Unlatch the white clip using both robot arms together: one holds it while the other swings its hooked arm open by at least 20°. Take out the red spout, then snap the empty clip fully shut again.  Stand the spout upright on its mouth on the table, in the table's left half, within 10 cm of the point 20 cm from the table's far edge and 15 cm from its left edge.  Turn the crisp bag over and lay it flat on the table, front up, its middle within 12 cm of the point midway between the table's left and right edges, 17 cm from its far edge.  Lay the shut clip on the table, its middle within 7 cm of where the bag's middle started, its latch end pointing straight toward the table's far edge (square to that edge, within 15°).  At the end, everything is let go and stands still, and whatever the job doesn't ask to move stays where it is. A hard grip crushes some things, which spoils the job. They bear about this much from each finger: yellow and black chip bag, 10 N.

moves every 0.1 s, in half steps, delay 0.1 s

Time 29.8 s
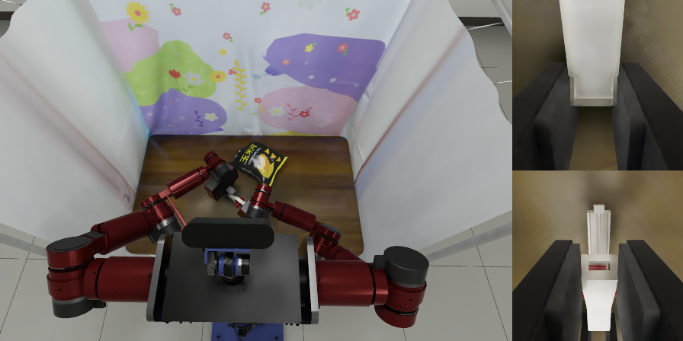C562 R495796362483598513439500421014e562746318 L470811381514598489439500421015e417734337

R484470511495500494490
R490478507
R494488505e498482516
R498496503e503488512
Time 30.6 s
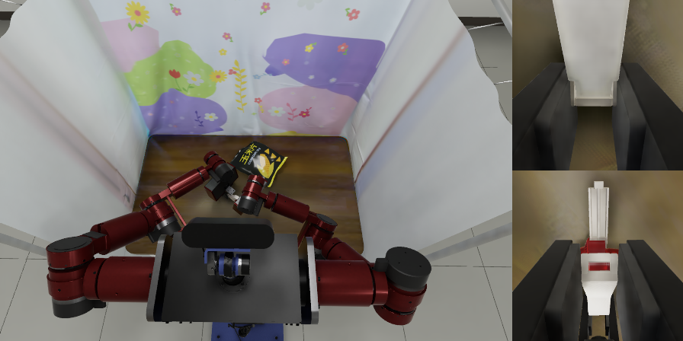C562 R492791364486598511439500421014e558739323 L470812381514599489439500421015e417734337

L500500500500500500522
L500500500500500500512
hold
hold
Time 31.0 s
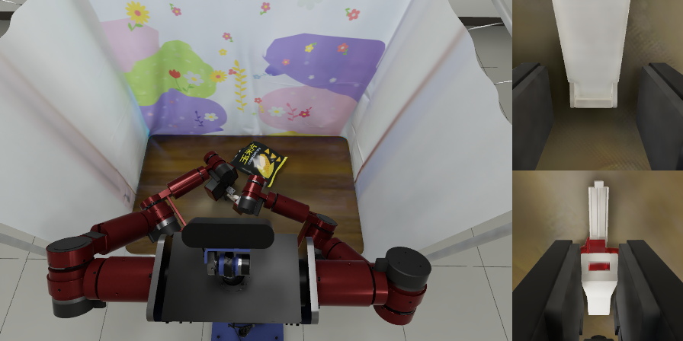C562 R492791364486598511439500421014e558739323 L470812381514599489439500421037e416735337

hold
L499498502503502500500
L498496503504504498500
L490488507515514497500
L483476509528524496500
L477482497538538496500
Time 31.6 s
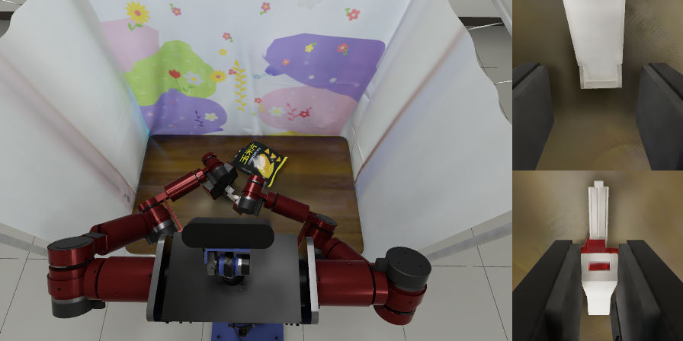C562 R492791364486598511439500421014e558739323 L468808383515599500432511428037e409741334

L476484489544550496500
L477492475542556497500
L480496467544558498500e425562440
L488502460543558503500e439558435
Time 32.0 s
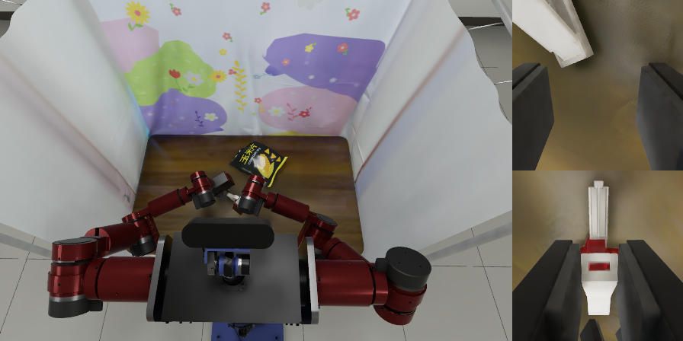C562 R492791364486598511439500421014e558739323 L464804380524593527410531470037e393753326

L499512452539556505500
L507512455541558509500
L507514452541558512500
L519512452536550512500e498548408
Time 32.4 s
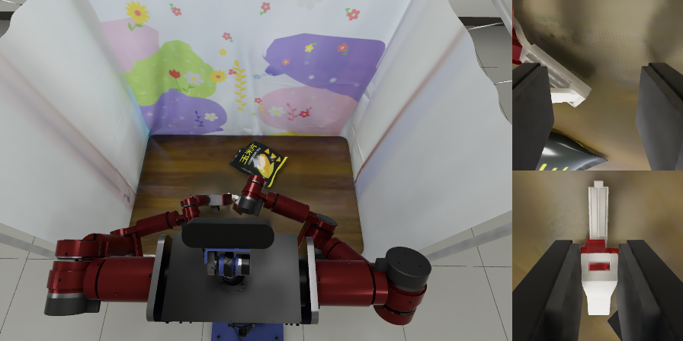C562 R492791364486598511439500421014e558739323 L466805372535583544406527523037e384762314

L527508458530544513500e513538417
L543500467526540515500
L551496476524536518500
L543492483517526513500e548512461
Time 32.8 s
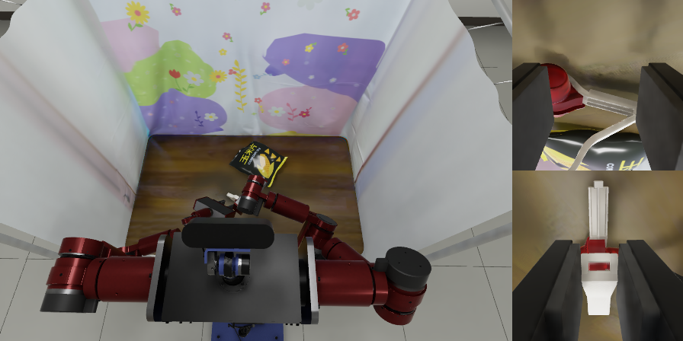C562 R492791364486598511439500421014e558739323 L474806366539578550417505556036e388768301

L530494488510514507500e537510468
L515496494505506504500
L504496498
hold
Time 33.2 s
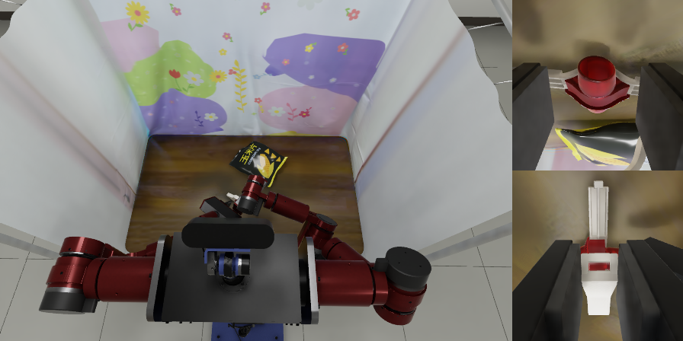C562 R492791364486598511439500421014e558739323 L478806365539577551421500561036e394770297

hold
hold
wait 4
L502504501
L504508505
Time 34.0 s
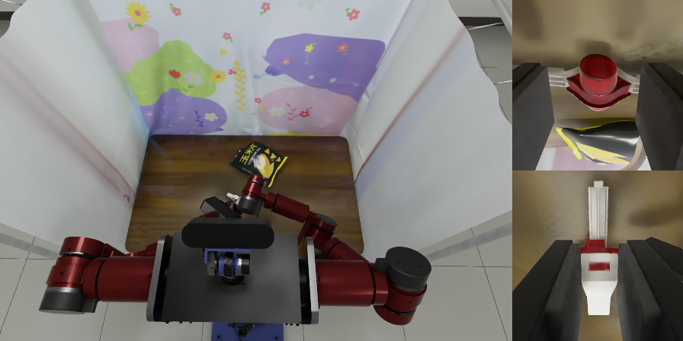C562 R492791364486598511439500421014e558739323 L478806365539577551421500561036e395770296

L507516510e524504475
L509520514e533506467
L510520510
L508514509
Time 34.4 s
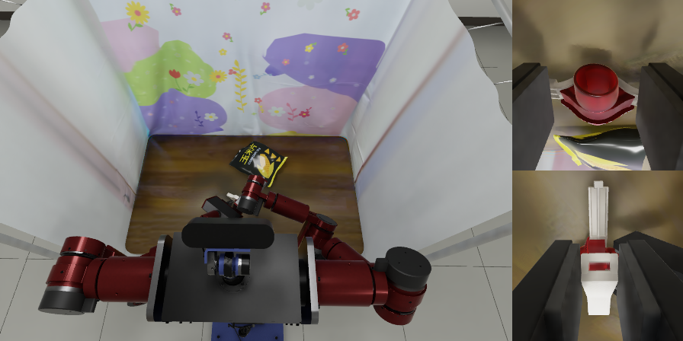C562 R492791364486598511439500421015e558739323 L480810367539577551421499561036e398770293

L504508505500500497464
L500502503500500497464e513502483
L499502502500498500481e516502482
L501500498498498499481
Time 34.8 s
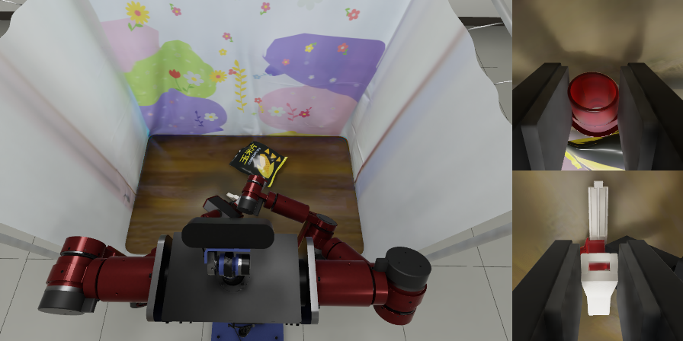C562 R492791364486598511439500421015e558739323 L480810368539576551421500561020e399770292

L500500500498500499481
hold
hold
hold
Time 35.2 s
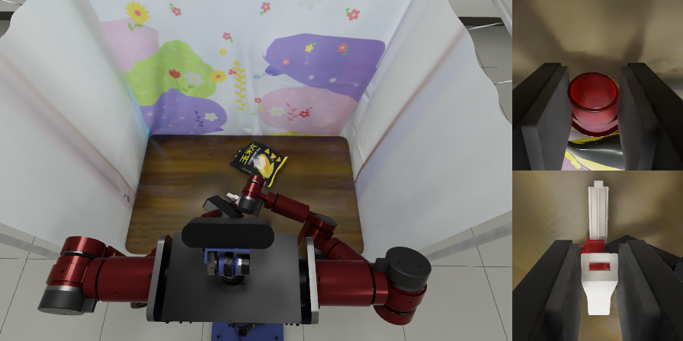C562 R492791364486598511439500421015e558739323 L480810368540576551421501561020e400770291

L500494500
L503490500
L504480498500504500490
L504472498500506500490
L498476493500512500490
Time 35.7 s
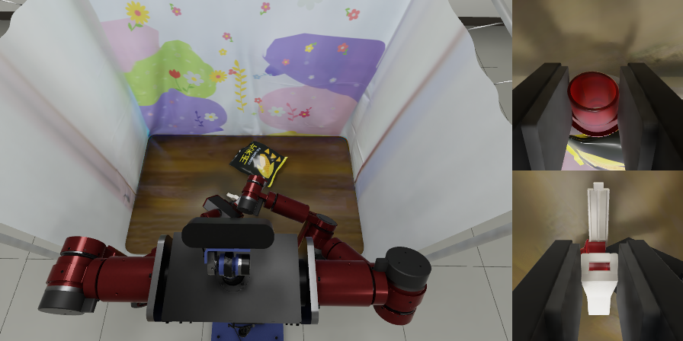C562 R492791364486598511439500421015e558739323 L481807367541577550422501563020e398770292

Re504492511 L491482486500516500490
Re506490512 L473490477502522501490
R505500504 L460494470501528498490
L449492484494508491490e409492523
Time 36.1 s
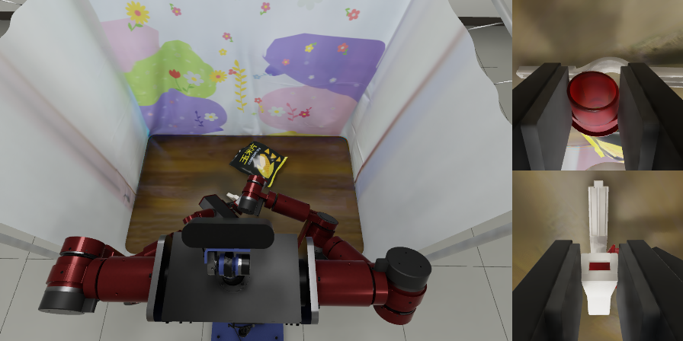C562 R492791364486598511439500421014e559738324 L476804362550576542434502575020e390770294

L443488502490486487490e422490513
L443484525484462478490
L450480539476440469490
L451480541473434467490
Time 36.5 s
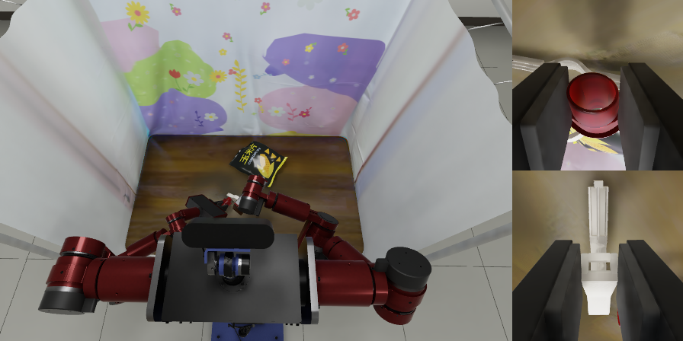C562 R492791364486598511439500421014e559738324 L464800367550573546418523552020e382770291

L454478543474434465490
R501504498 L456480542476436466490
R504508498e511502506 L458480541477438467490
R509520494502500504490e527518501 L457478543476436466490e549498492
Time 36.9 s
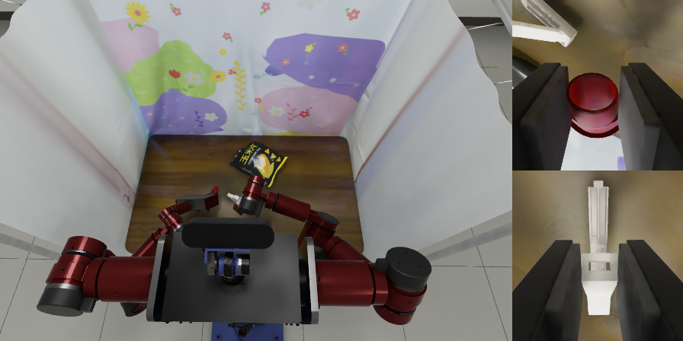C562 R492792363486598511439500421014e561740324 L454796376543571556414550502020e393771283

R515528494507500508490 L454476543474434465490e549494505
R517538488508500509490 L452478546476434466490
R515542487507500510490 L453480548475434463490
R514542488507502510490 L454490550476440456490
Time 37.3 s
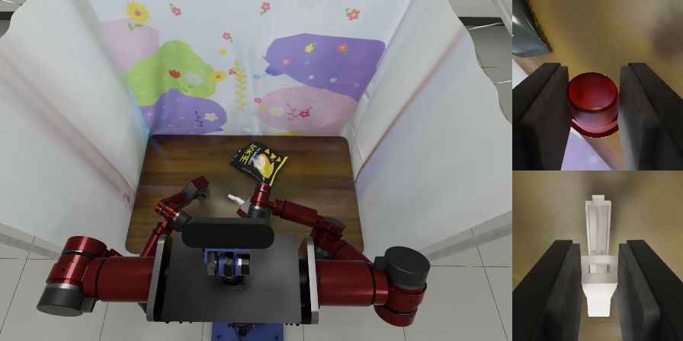C562 R495799362478596517439500421014e569747321 L443792386531573561443566451020e404770284

R513542490507500510490 L453498552478442450490e528488526
R512540491506500509490 L449504549479444451490e512490527
R509536494505500506490 L449506549481448453490
R506528495504500505490 L448506551481448450490
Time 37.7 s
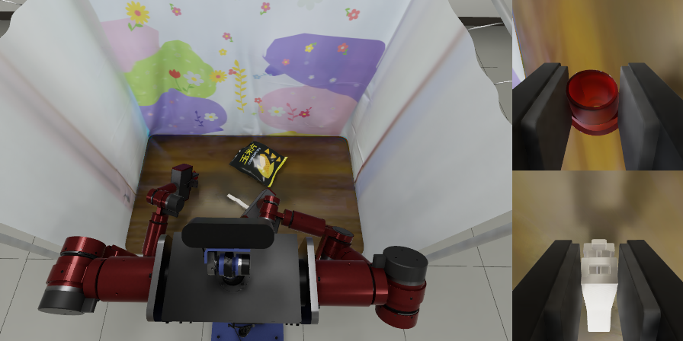C562 R496806361471593523439500421014e576753316 L432793397533571562496567426020e411767290

R505520496502500504490 L447508553480446447490
R504520498503500502490 L444508553480444447490e495488539
R501520498505500504490 L444506553479444446490e486490542
R502516497 L441508553479446449490
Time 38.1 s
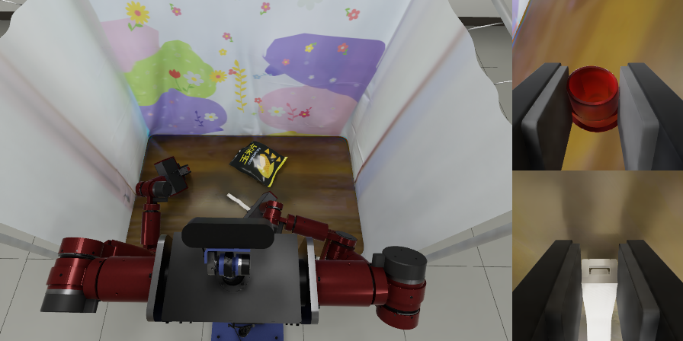C562 R496810361468591526439501421014e579756313 L421795408534567565553543427020e413763298

R502510497 L443506555479446449490
R501506498 L452508549482450451490
L455510546484452455490e485486536
L471516528488470473490e479496521
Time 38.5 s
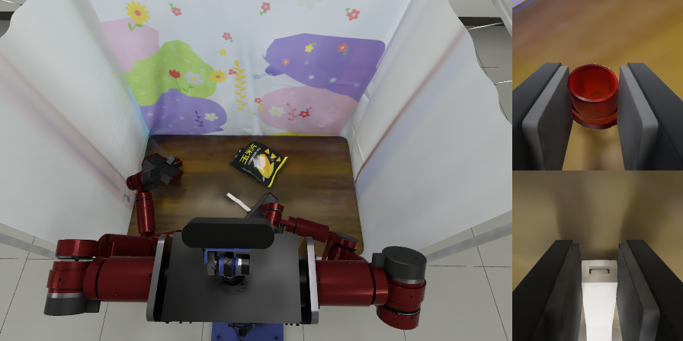C562 R497811361468591526439501421014e579757312 L410797419533564569588506453020e412760306

L482522514496488489490
L494522505498494493490
L497520500
L500512500
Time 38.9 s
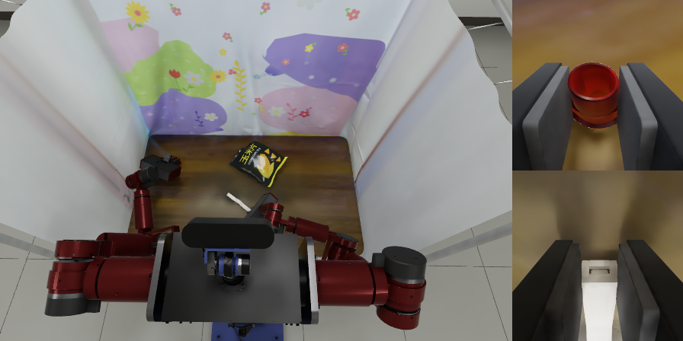C562 R497811360468591526439501421014e579757312 L408802421532564570591500458020e410760308

L498508499
L500504497
hold
hold
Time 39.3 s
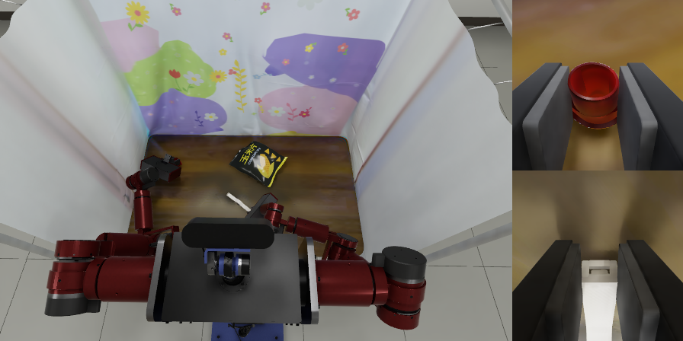C562 R497811360468591526439501421014e580757312 L408802420532564569591500458020e409760308

hold
R500500500500500503514 L500502500
R500500500500500503511
L500502500
R500496500 L500504500
R499492502498500499500 L500502500500500500531
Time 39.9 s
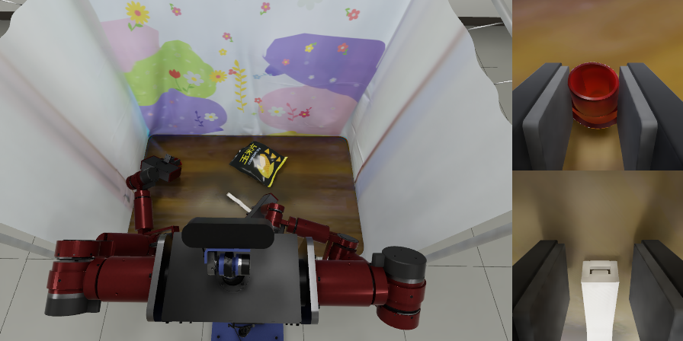C562 R497812360467591525439500421026e579756313 L408803420532564570591500458020e410760308

R496490502496500495500 L500502500500500500531
R491492506490500487500 L500500500500500500521
R486494509483500479500
R484494511486500482500 L496488492
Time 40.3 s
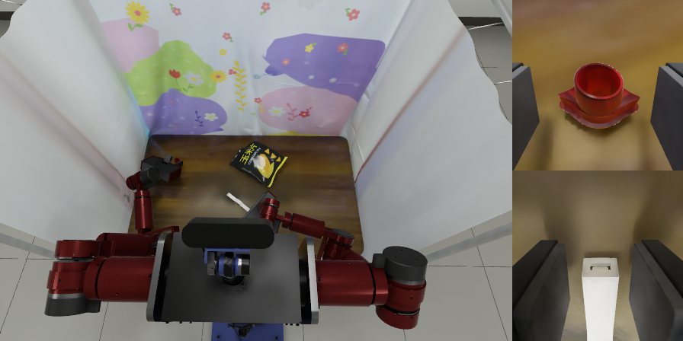C562 R496811361477596517439500421026e573752316 L408803420532564569591500458050e410760308

R486498509490500487500 L492478484
R491504506495500494500 L488466476498500503500
R495502504 L486454469495500504500
R500502500500498500474 L487438467481500508500e494494521
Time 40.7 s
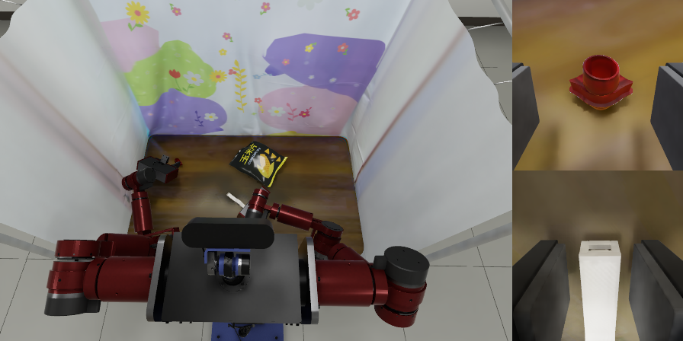C562 R495812362483598513439500421026e565746319 L405796415531567568590501457050e410759309

R500500500500498500474 L484428465468500516500e487480550
R500500500500500500486 L483434482475502516500
R500500500500500500486 L490450493481502511500
R500494500502500501486 L495474496491500506500
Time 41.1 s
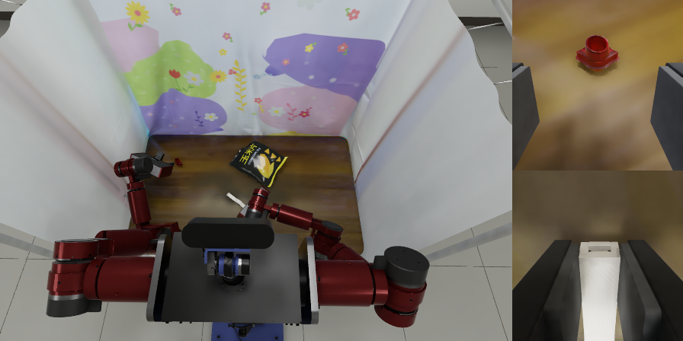C562 R495812362483598513439500421015e565746320 L402784408524583550590500456050e410756315

R502490501 L499490504
R509472504
R515454507500498500490
R528454516498484499490
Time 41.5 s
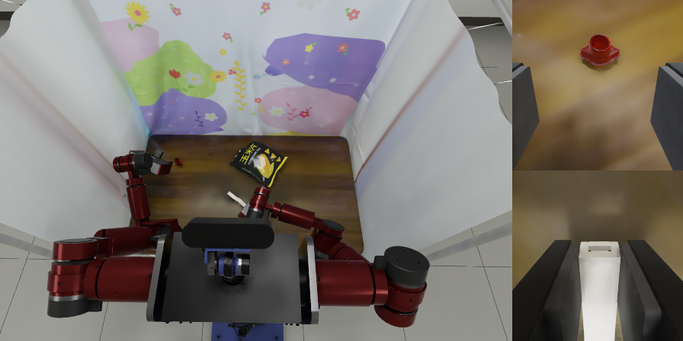C562 R496806363483598513440500420015e568746322 L402783409524583551590501457050e409755318

R541460522498470499490
R560466531500454497490
R575472537500440493490
R580476544500436493490
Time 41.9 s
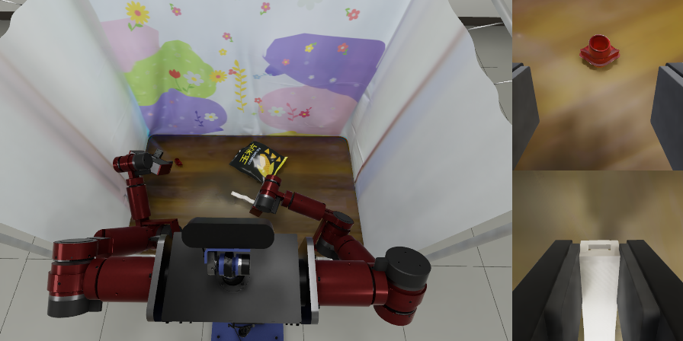C562 R508799368483598505473500404014e576742329 L402783409524583551590501457050e409755318

R581478542500436493490
R578482540502440491490
R572488538503444492490
R574494539504440491490
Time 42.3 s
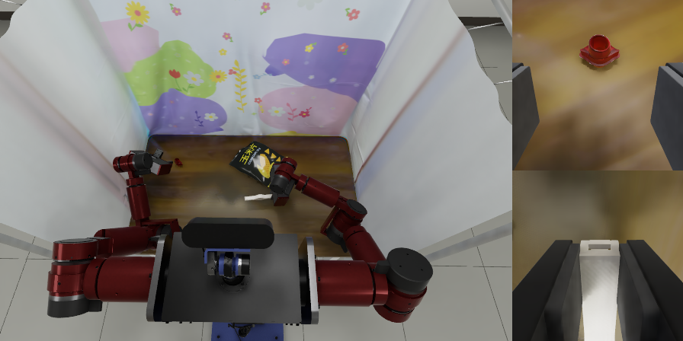C562 R525795375488599498522501402014e585736335 L402783409524583551590501457050e409755318

R579498538504438491490e523488510
R580498541504438491490e522492507
R575500540504438491490
R581502549504438491490
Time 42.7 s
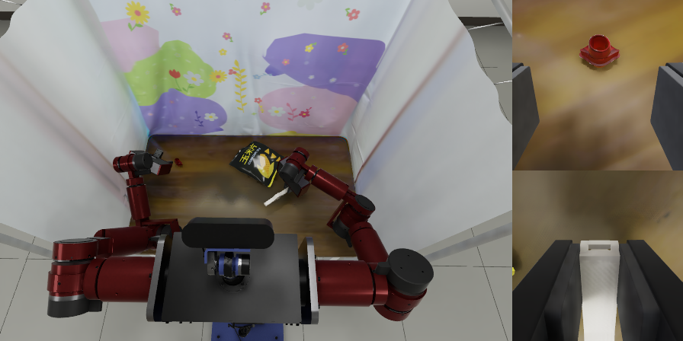C562 R541795384496600498567501425014e591733338 L402783409524583551590501457050e409755318

R584506554505438494490
R585508557505438494490e522492504
R587510557506438492490e514494501
R577510551505442494490
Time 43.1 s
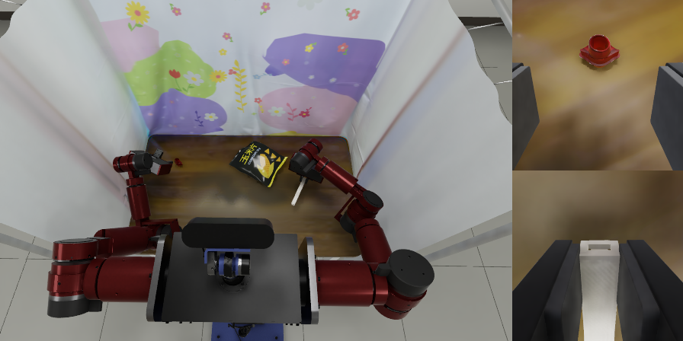C562 R559797396502600501595499467014e596729340 L402783409524583551590501457050e409755318

R572508548504446495490
R553506536504462495490
R537504524501476496490
R519502512501488498490
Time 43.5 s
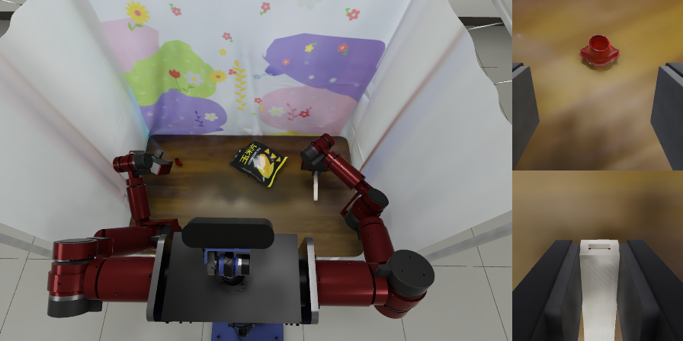C562 R571799404504600504600496499014e598728340 L402783409524583551590501457050e409755318

R505498504e495508496
Re492508497
R494502498
hold
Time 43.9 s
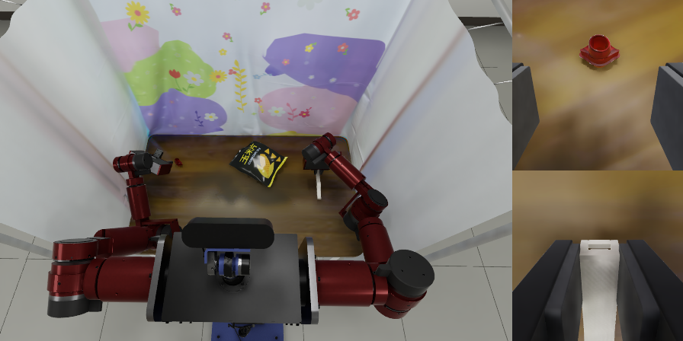C562 R572798404504600505600496499014e598728340 L402783409524583551590501457050e409755318

hold
hold
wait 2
R500508503500500500507
R499516504
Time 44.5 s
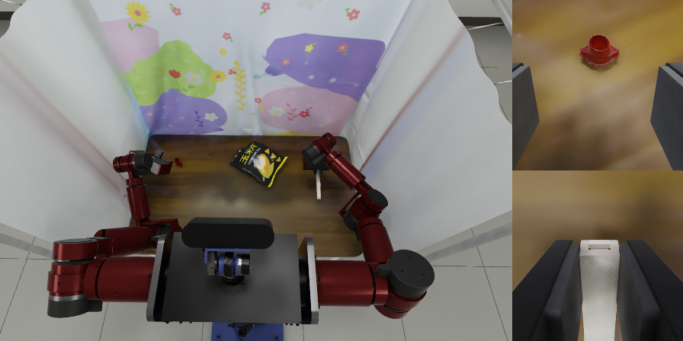C562 R572799405504600505600496499015e598728340 L402783409524583551590501457050e409755318

R498528506503500500500
R498536509504500498507
R500540507504500498500
R498540509
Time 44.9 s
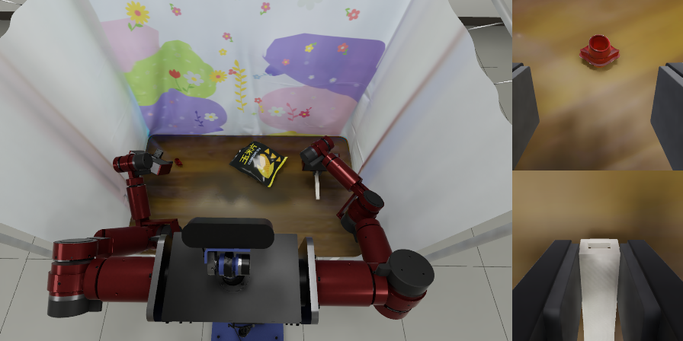C562 R571806407505600508600495499015e595730339 L402783409524583551590501457050e409755318

R499530504503498500500
R499518502e488514493
R502514501e486510495
R496510499
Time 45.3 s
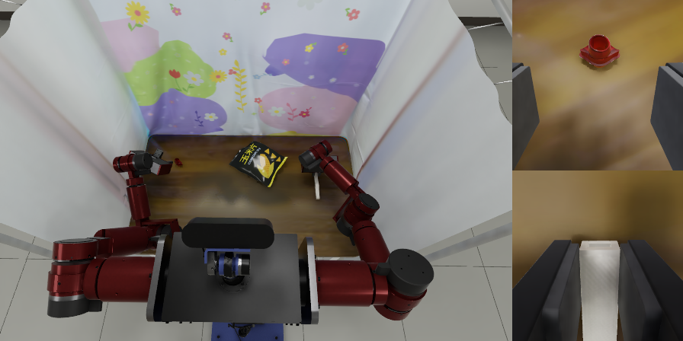C562 R572811408505599510600495500015e592732338 L402783409524583551590501457050e409755318

hold
hold
hold
hold
R498500499500500500530
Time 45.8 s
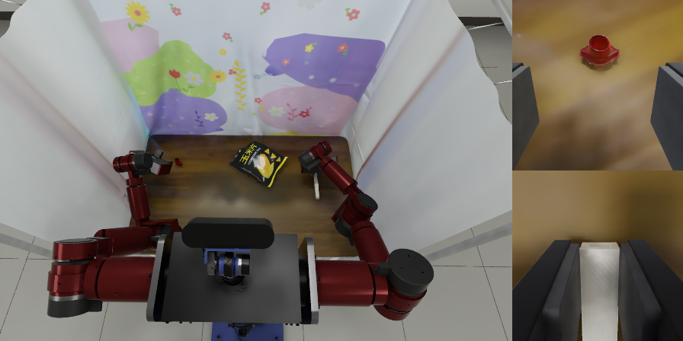C562 R572811408505599510600495500015e591732338 L402783409524583551590501457050e409755318

R500500500500500500530
R500500500500502500515
hold
hold
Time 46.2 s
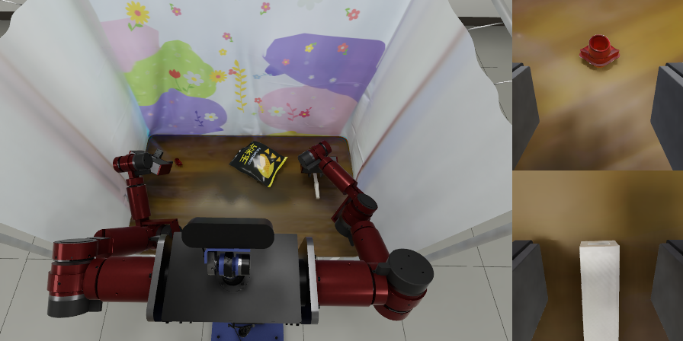C562 R571811407505599510600495499045e591732338 L402783409524583551590501457050e409755318

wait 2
R500498500
R501482498
R501464496497500500500
R502440491493500500533
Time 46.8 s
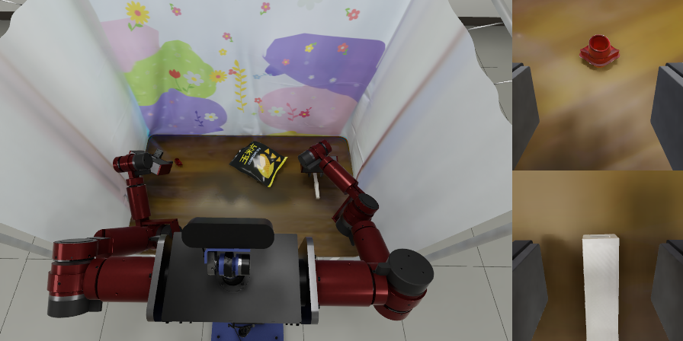C562 R571808407505600508600495500045e593731339 L402783409524583551590501457050e409755318

R501422486493502500533
R500434490494502501516
R500454493
R500476497
